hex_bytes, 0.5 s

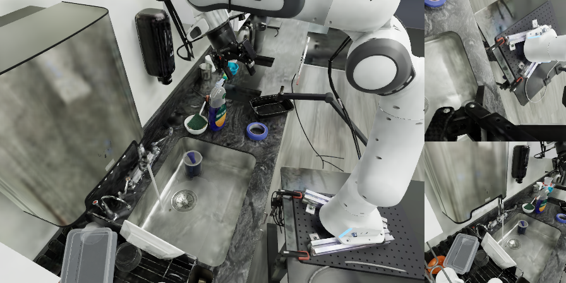R 94 412 669, 49 85 -18, 67 -50 -56, 88. Camera 867, 0 73 69, 100 0 0

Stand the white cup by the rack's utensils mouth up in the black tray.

1DD74693C876948388000
